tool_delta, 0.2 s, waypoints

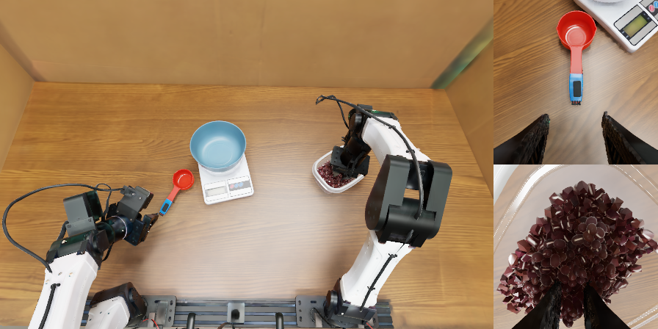R 291 748 355, -1 100 -6, 95 0 -31, 17. L -259 713 219, 31 77 55, 88 0 -48, 51. Camera 799, 1 89 46, 100 -1 0

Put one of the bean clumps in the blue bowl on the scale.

R503500483500500502496 L500500500500500500499
